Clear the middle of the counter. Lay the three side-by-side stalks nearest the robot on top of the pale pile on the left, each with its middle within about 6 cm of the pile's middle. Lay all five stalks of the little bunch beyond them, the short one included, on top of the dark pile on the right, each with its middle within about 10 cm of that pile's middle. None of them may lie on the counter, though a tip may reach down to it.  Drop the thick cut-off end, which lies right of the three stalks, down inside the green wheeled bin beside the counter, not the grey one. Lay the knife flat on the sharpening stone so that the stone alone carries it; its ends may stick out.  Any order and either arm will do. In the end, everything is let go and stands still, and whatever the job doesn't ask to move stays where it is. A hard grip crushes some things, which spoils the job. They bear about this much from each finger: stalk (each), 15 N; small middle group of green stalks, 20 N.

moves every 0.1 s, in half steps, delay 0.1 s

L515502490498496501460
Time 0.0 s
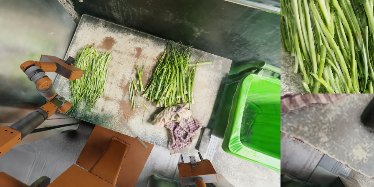C584 R572704181514595529596480520088e578701124 L416689304511596527588503453088e388689261

R502504495 L537504476496496500460
R503504494 L570508457493490499460
R502502495 L591512441489484501468
R502502495 L603512434489484501480
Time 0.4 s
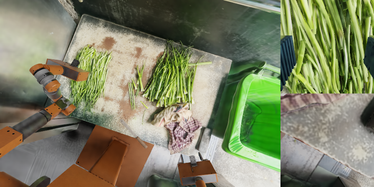C584 R572704181514595529596480520088e578701124 L425690299508597524592502462048e396689258

R501504497 L605510434488482499492
L606510431488482499500
L607512428488482499500
L606510431488482502500
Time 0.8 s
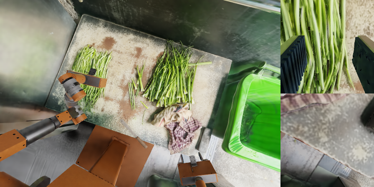C584 R572704181514595529596480520088e578701124 L446692286504598518597500478036e415688248

L606510431488482502500
L605510429488482499500
L604510427488482499500
L603508430487482500500
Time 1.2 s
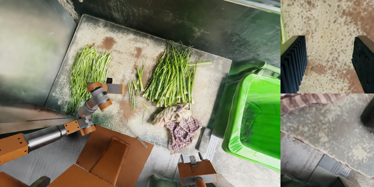C584 R572704181514595529596480520088e578701124 L467695273501600510600499494035e431684236

L603508430487482500500e552468461
L591512437489484501500e536474474
Re500500500 L546506467496494500500e514488493
Re500500500 L513498486e498498510
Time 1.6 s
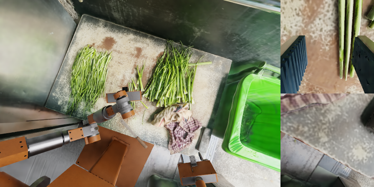C584 R572704181514595529596480520088e578701124 L486698261500600502600500507035e440679228

L534504475497496499500
L537520476498494501500
L524528481
L511522487e482510518
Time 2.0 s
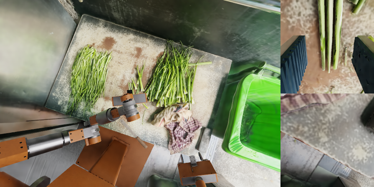C584 R572704181514595529596480520088e578701124 L491701258500600501599500511035e441678227

L503516492e479510529
L500506500
L503500496
L503498494
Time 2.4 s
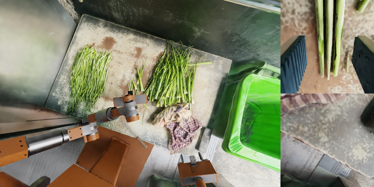C584 R572704181514595529596480520088e578701124 L491704257499600500599501511035e438680230

L503498494
L503498494
L503498494
L503498496
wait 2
L499504503
L499508507
L499518507
L498528505e478512523
L499530503e475512525
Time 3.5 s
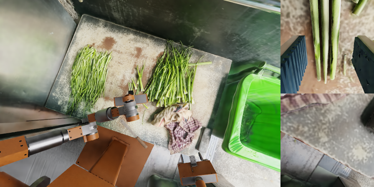C584 R572704181514595529596480520088e578701124 L492706258501600500599499510035e437681231

L496528505
L498518501
L500510500
L500504500497500499478e493500513
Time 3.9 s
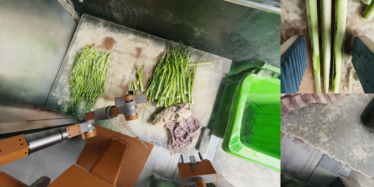C584 R572704181514595529596480520088e578701124 L492711258500600500599500510035e434683234

L500500500497500499478e493498513
L499500503500500500487
hold
hold
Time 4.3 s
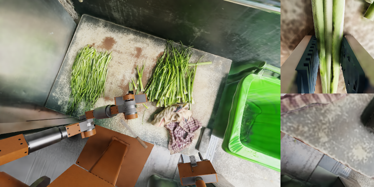C584 R572704181514595529596480520088e578701124 L492712258500600499599500510017e433683235

hold
L500492500
L500484500
L500470500
L500458500
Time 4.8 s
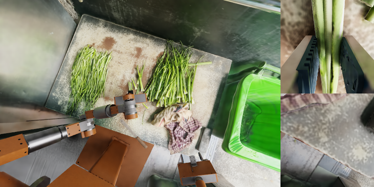C584 R572704181514595529596480520088e578701124 L491710259499600500599501510017e433682236

L503464501e504480525
L503476501e498484526
L501488502
hold
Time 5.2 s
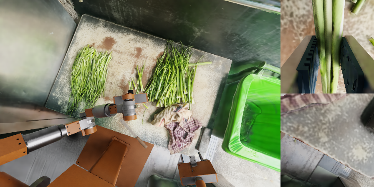C584 R572704181514595529596480520088e578701124 L492703258500600499600500510016e435678239

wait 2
L488492507
L477482512
L453474527502504499500
L434468537502508499500
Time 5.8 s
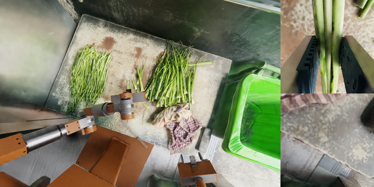C584 R572704181514595529596480520088e578701124 L488700260500600499600500509016e433679241

L414478547500508500500
L405486552500508500500e440514549
L400494555501506502500
L399498557501508502500
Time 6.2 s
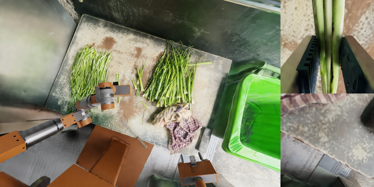C584 R572704181514595529596480520088e578701124 L470696269500600499600500503016e423681249

L398502556500508500500
L398502556500506500500
L400504555500506500500
L400506555502508499500
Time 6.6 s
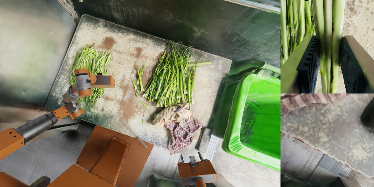C584 R572704181514595529596480520088e578701124 L449696281500600499600500497016e408684258

L408518548502508499500
L417528544500506500500
L442530528
L465528516
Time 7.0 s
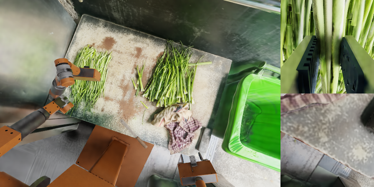C584 R572704181514595529596480520088e578701124 L430700291500600500600500492016e392687263

L486520507e468504503
L495512503e480500504
L496506500501500502516
L499502498500502500516
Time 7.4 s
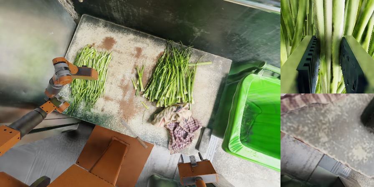C584 R572704181514595529596480520088e578701124 L428704292501600500600499491020e385688263

L500500500500502500509
hold
hold
hold
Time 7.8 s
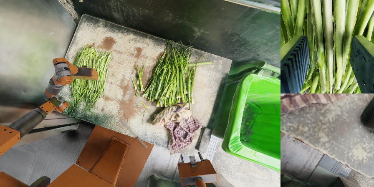C584 R572704181514595529596480520088e578701124 L428704292500600500600500491032e385688263

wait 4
L499486498
L497470499
L485446497500500500538
L469430492500498500538
L473442492502498499528
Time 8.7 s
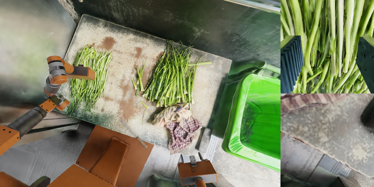C584 R572704181514595529596480520088e578701124 L424696291499600500600501490048e387685266

L479462495501500497516e494480519
L490482498e486488516
L496494500
hold
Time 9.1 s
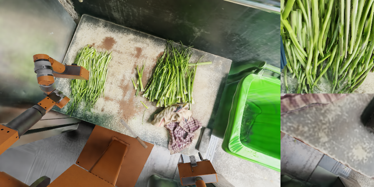C584 R572704181514595529596480520088e578701124 L421689290500600500600500490070e388682268

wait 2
R492482502506496495500
R485464506513492491500
R464444514522486486460
R445430520526482484460
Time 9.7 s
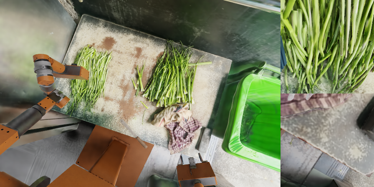C584 R570699181517592536594474523084e578700128 L421689290500600500600500490070e388682268

R418452529514478493460
R400476537501478502466e461476629
R389490538494476505478e448476620
R388494536489474506491
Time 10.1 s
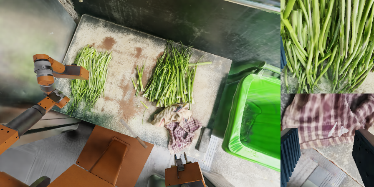C584 R551691187514589544589469535040e572697150 L421689290500600500600500490070e388682268

R384498536489476508500
R382498537489476508500
R383500532488476507500
R385500531488476507500e437482551
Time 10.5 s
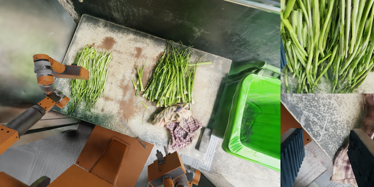C584 R527691194501593537582478553035e555694167 L421689290500600500600500490070e388682268

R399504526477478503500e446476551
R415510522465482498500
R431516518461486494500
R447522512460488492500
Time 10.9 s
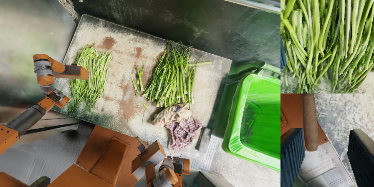C584 R507693199496599517574492567035e543691177 L421689290500600500600500490070e388682268

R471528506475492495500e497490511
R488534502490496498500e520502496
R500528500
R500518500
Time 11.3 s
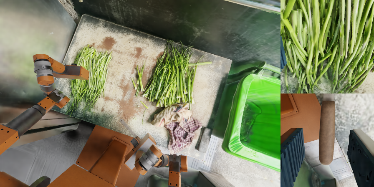C584 R501699200499600502570500571035e540689179 L421689290500600500600500490070e388682268

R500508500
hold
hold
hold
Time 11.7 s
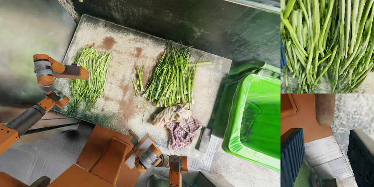C584 R501700200499600501570500571035e541690178 L421689290500600500600500490070e388682268

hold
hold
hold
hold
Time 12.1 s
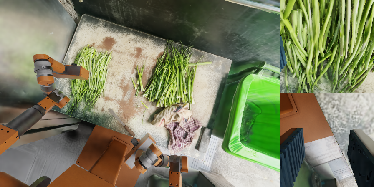C584 R501700200499600501570500571035e541690178 L421689290500600500600500490070e388682268

R489502510
R479502520
R460504537
R443506550
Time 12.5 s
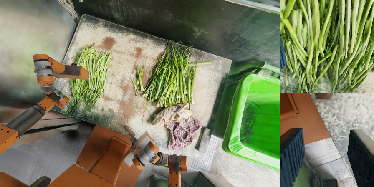C584 R498701203499600501571500571035e539689179 L421689290500600500600500490070e388682268

R438504555499500498500
R440504554e467470531
R453502540e476478524
R469502527
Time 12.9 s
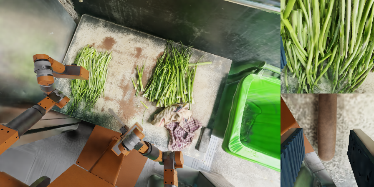C584 R486702214499600500571501571035e533684185 L421689290500600500600500490070e388682268

R485500515
R497500504
hold
hold
